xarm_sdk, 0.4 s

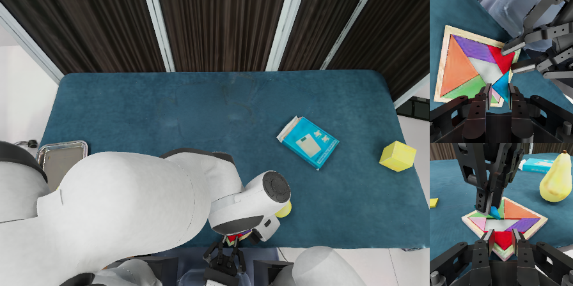R 134 -47 25, 87 -25 -42, -28 -96 1, 27. L 191 -43 58, -11 25 -96, -68 68 26, 22. Camera 103 -9 866, 40 2 -91, 3 -100 -1
right.set_servo_cartesian([133.5, -47.0, 25.5, 178.7, -65.3, -14.8])
right.set_gripper_position(268)
left.set_servo_cartesian([190.5, -43.3, 57.8, 165.0, 5.6, -136.6])
left.set_gripper_position(224)

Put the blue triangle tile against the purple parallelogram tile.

right.set_servo_cartesian([122.8, -47.3, -2.4, 178.3, -60.5, -14.9])
right.set_gripper_position(267)
left.set_servo_cartesian([187.2, -60.7, 54.1, 168.8, 12.8, -103.5])
left.set_gripper_position(0)
